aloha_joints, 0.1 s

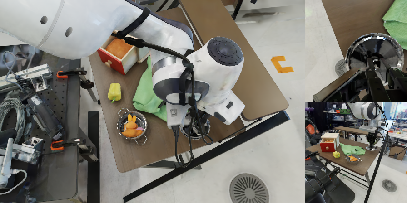R joints -12 52 7 -81 -11 133 2, 724 -87 70, 1 -3 -100, 4 100 -3, 17. Camera 564 -344 749, 4 45 -89, 100 -7 1
[-0.215, 0.907, 0.124, -1.414, -0.186, 2.329, 0.038, 0.19]

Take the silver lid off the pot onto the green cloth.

[-0.218, 1.070, 0.137, -1.225, -0.177, 2.288, 0.000, 0.00]
